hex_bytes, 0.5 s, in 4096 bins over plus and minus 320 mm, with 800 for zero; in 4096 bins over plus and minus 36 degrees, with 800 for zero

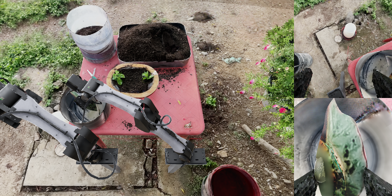R -327 814 426, -42 87 26, 59 4 81, 66. L -502 650 293, -44 87 24, 48 0 88, 94. Camera 962, -1 88 47, 100 1 0

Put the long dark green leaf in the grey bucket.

70280C9A37BE66A7E357E800800800800800800000
